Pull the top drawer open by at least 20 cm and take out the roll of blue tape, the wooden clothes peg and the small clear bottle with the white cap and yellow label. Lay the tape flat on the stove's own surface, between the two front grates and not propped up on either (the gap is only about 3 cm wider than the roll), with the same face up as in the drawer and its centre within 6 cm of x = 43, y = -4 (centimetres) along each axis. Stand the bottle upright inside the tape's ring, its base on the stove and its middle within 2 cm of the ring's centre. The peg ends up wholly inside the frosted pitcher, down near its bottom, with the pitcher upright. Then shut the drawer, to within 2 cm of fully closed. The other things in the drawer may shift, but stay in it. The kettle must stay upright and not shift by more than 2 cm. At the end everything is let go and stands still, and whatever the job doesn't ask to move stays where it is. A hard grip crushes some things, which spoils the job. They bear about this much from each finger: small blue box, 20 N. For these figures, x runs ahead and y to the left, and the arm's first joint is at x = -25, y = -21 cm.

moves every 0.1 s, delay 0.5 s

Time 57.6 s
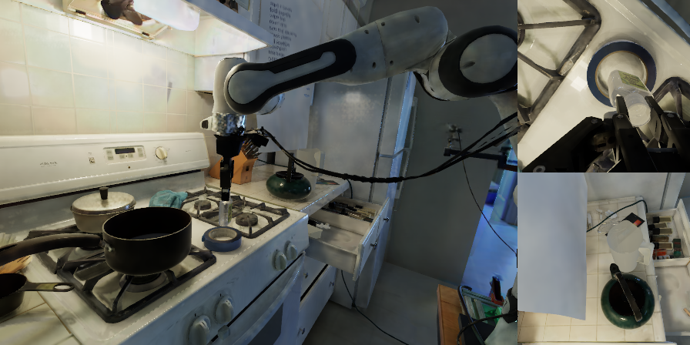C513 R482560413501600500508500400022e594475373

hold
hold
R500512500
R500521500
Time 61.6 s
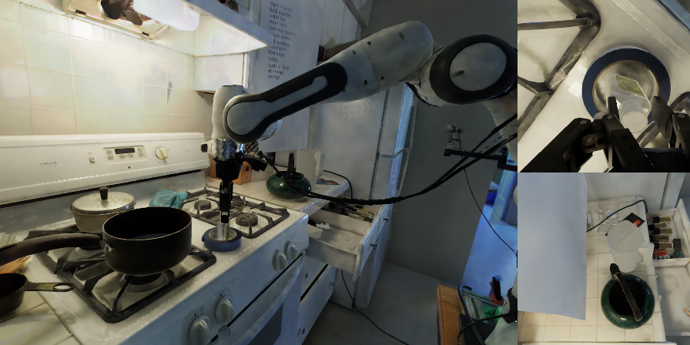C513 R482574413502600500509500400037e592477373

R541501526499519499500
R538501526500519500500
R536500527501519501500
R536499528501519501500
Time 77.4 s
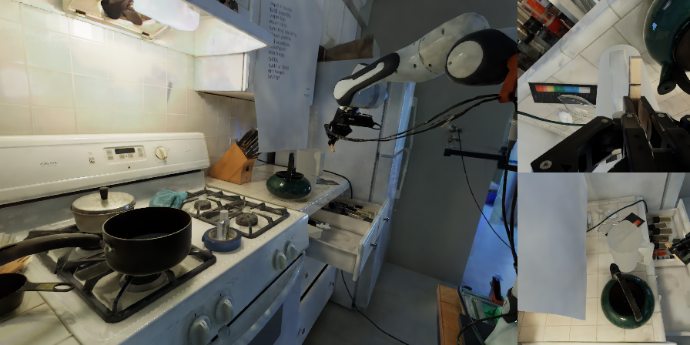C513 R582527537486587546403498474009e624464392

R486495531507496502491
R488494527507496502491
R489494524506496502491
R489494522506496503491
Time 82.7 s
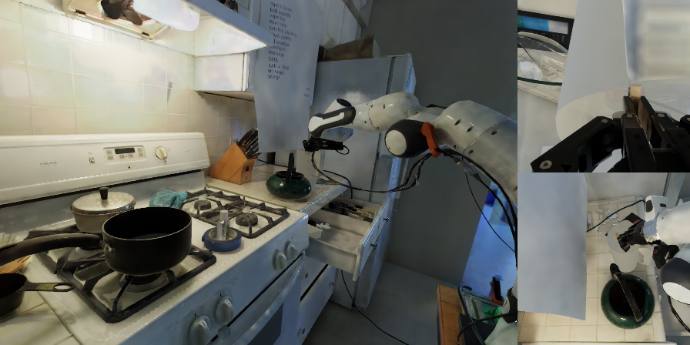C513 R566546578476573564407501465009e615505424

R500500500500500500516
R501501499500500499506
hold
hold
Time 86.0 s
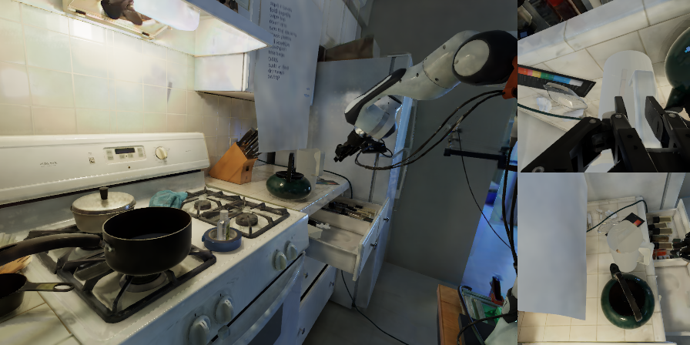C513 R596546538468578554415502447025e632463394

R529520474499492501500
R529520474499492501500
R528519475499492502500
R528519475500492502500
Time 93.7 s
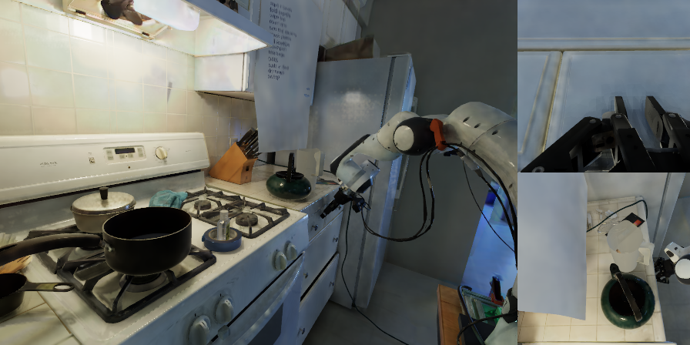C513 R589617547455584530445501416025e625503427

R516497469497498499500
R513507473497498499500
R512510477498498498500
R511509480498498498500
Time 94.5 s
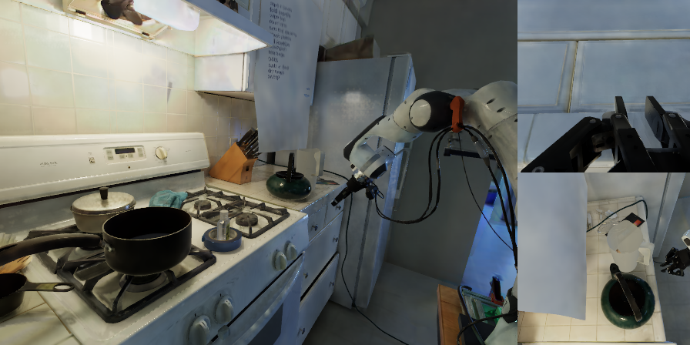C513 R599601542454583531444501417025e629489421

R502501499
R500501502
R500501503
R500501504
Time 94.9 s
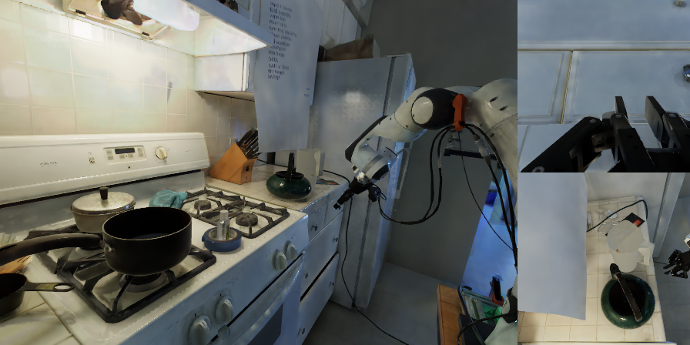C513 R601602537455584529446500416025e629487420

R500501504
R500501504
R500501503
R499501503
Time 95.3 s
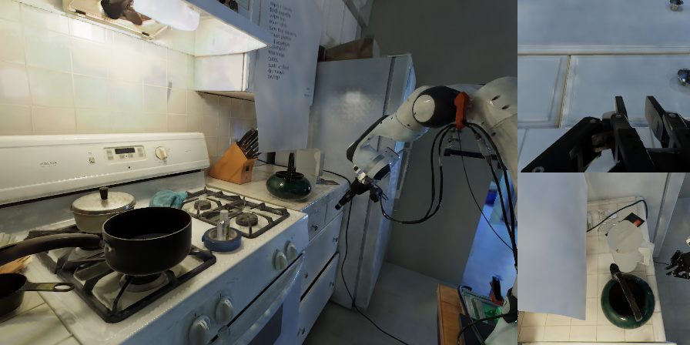C513 R602602536455585529446500416025e630487419

R499501503
R499501503
R499501503501500500540
R499501503500500500540
R499501503500500501540
R498501502500500501540
R499502502500500501540
R499502501500500501532
R499501501500500501522
R499500501500500500513
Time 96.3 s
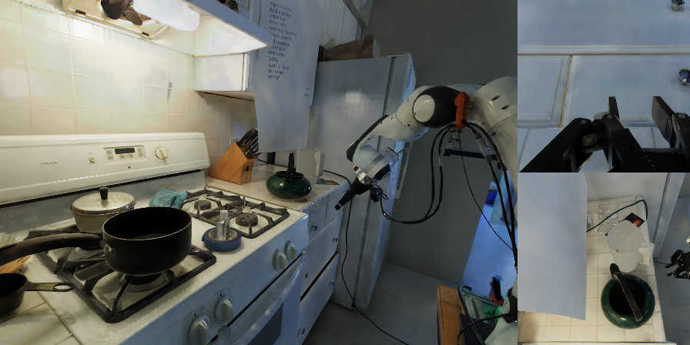C513 R602602537455585529446500416042e630487419

hold
hold
hold
hold
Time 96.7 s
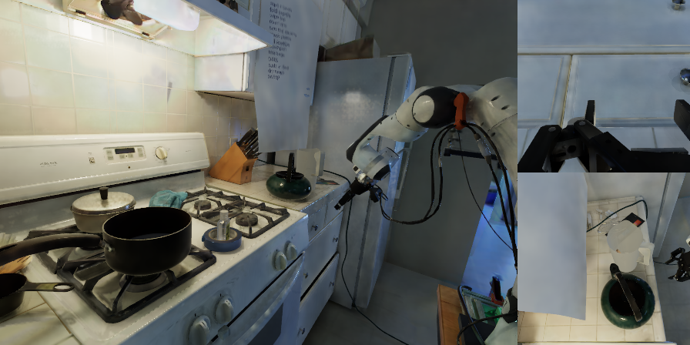C513 R602602537455585529446500416079e630487419

hold
hold
hold
hold
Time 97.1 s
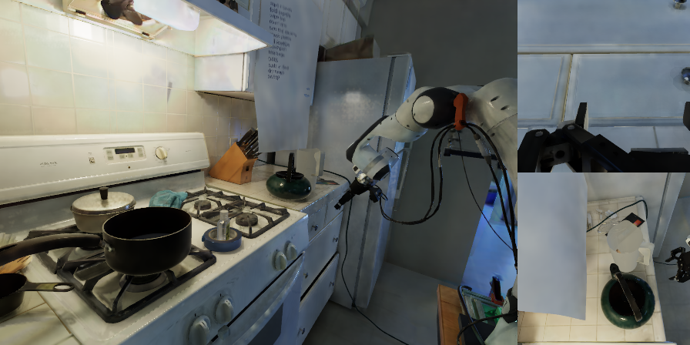C513 R602602537455584529446500416087e630487420

hold
hold
hold
hold
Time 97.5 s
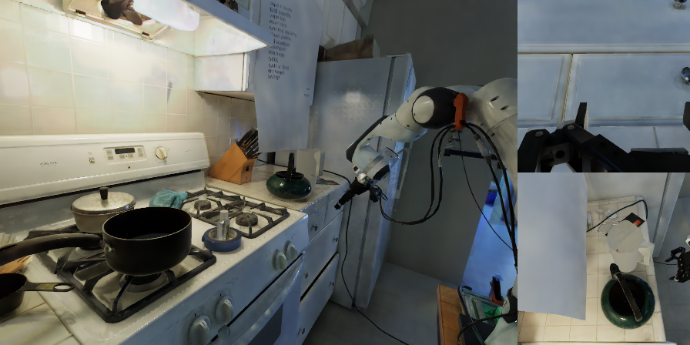C513 R602602538455584529446500416087e630487420

hold
hold
hold
hold
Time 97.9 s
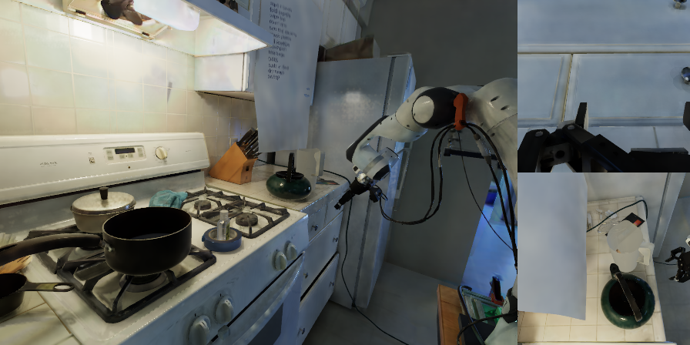C513 R602602538455584529446500416087e630487420

hold
hold
hold
hold
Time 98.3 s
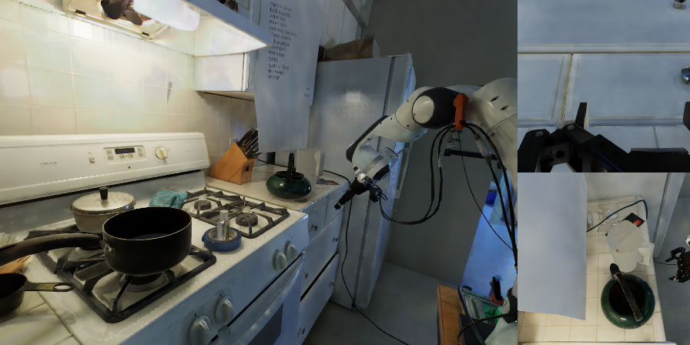C513 R602602537455584529446500416087e630487419

done
